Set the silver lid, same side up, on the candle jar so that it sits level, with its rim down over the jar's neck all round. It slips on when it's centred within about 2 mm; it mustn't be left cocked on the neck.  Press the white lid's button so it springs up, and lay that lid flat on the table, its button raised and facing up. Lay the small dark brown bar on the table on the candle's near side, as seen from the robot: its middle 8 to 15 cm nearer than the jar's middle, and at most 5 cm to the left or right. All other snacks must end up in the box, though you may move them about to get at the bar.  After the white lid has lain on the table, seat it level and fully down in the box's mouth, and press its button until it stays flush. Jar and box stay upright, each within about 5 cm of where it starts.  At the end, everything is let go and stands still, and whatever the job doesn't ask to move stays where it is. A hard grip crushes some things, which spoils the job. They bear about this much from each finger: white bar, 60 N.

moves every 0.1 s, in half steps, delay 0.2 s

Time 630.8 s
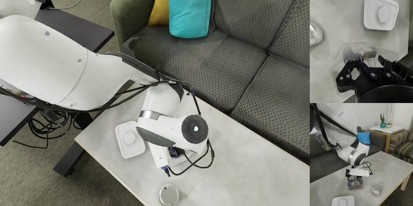C559 R515683317489595530468468589069e436541316

R497500500500500500460
R497500500500500500460
R497500500500500500460
R498498501500500500460
R498498501500500500460
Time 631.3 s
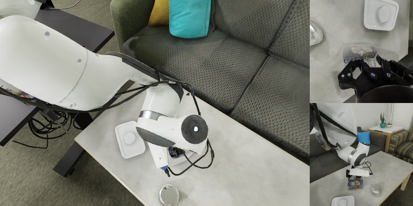C559 R515683317489595530468469589055e436541316

R498498501500500500460
R498498501500500500460
hold
hold
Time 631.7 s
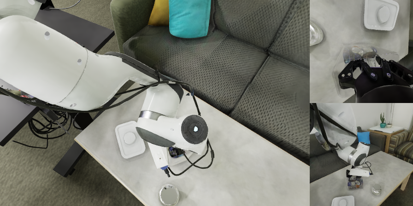C559 R515683317489595529468469589053e436541316

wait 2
R499488498
R501476494
R502464493
R502454490
R501440492
R498432494
R496404498
R494380499
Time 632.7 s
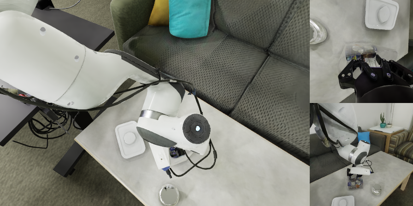C559 R517680315491595529467470590053e435538315

R493358501502500506490
R488346502502502509490
R484342505502502509490e477368500
R481342508502504509490e475370505
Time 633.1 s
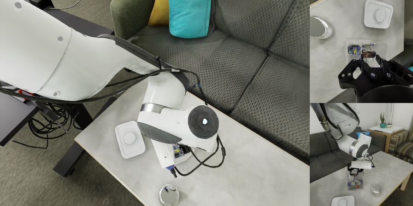C559 R520666314493596529466471589053e434529314

R457382486498508510490
R434420463496512508490
R433454465496512508490
R430496461497514505490
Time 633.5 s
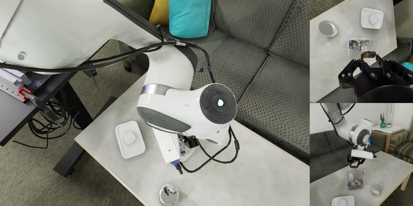C559 R521648311493596528467472590053e431516313

R437526461495516504490
R445546457494516502490
R460536470494512502490
R466540468493512501490
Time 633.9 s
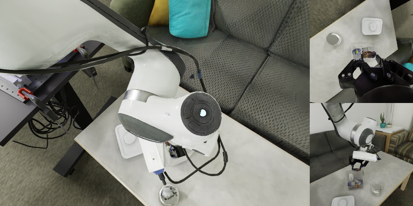C559 R511648304492596526473473592053e426511311

R470548463493514501490
R465558454492514499490
R473548463494512499490
R473552460494512499490
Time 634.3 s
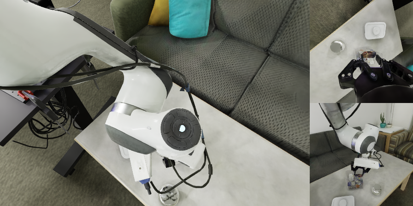C559 R505655299493597524478475594053e425513309

R473554457493512498490
R470562447492514499490
R480552457493512498490
R481556454493512498490
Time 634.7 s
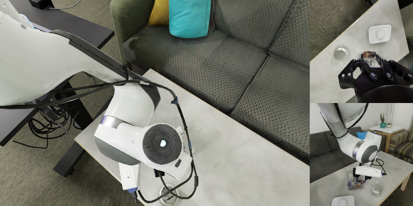C559 R498663293495597522482478596053e423517308

R481560448492514499490
R476566442492514499490
R484554451492512499490
R484560451493512498490
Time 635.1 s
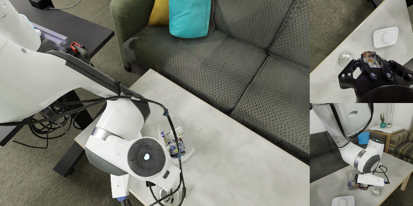C559 R493671287496598519487481597053e422522306

R482566450492514499490
R479574445492516499490
R485560456492512499490
R515562480493512498490
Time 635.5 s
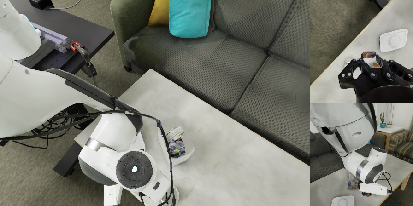C559 R488680281497599516492483598053e421528305

R540558501493514498490
R554556513492514499490
R550546511492510499490
R535546502493506501490
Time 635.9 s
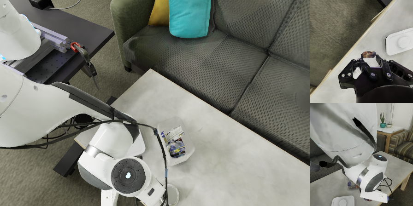C559 R487688279500599515497485599053e421535305

R522544492494506502490e527548524
R513542484494506502490e521546519
R510540484496506501490
R514530489
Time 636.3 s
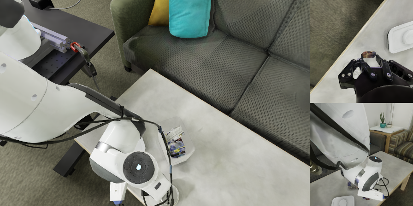C559 R492694282500599513498487599053e425541308

R514526491
R514524491
R512522493
R512522493
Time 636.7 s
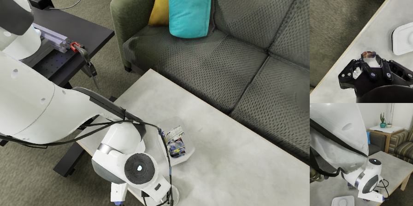C559 R492698281499599511499489599053e426545309

R511524494
R511522494
R511518494e517520517
R509512492e517514515
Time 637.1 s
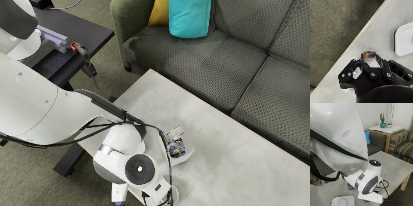C559 R492700281500599511499489599053e426547310

R511508494
R511504494
R511504494
R508504494
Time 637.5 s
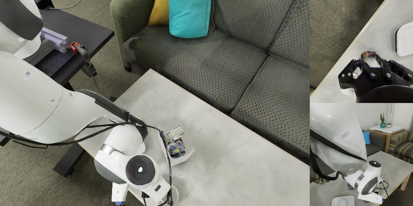C559 R492701281499599511500489599053e427548311

R503506497
R500504500
hold
hold
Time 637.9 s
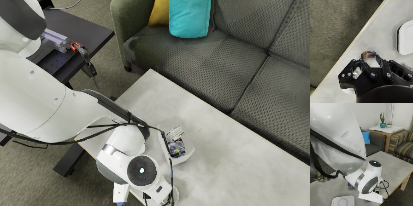C559 R493702280500599511501489599053e428549312

hold
hold
hold
R498498501501500502514
R498498501501500502514
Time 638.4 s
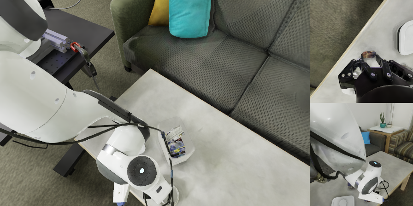C559 R493702280500599511501489599053e428549312

R498498501501500502514
R498498501501500502507
hold
hold
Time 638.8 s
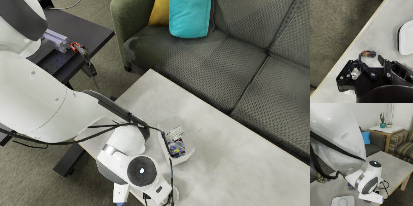C559 R493702280500599511501489599067e428549312

hold
hold
hold
hold
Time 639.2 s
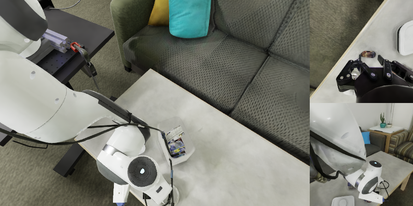C559 R493702280499599511501489599066e428549312

hold
R501476502
R501452502
R490422519499494498500
R476398540497488500500
R454392573494482499500
R433392598493478501500
R418408608493480501500
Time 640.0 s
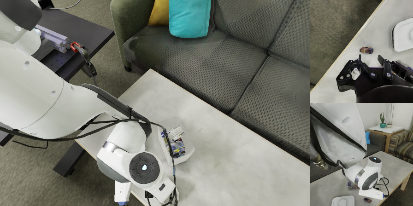C559 R495694282500599511497489599066e429542311

R415420608493482501500
R420428601493484501500
R426432596492486499506
R433436595492486499506
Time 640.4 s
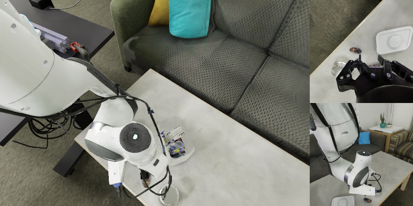C559 R489686293499600509487491599066e430527311

R436438593493486498500
R439448593493486498500
R444458587495488497500
R449466577495490497500
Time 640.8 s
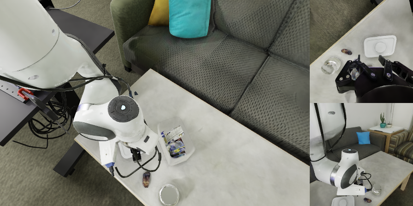C559 R481680306498600505478494597072e435516316

R459472567496492495500
R468474552497494497500
R478486536
R483494524499496496500
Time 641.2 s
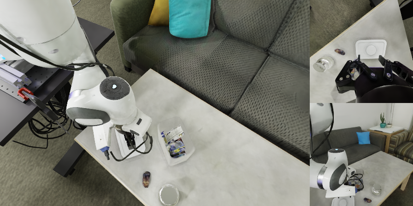C559 R475678317498600502471498596072e442511325

R488500517
R490504516
R490512519502498496500
R491516520
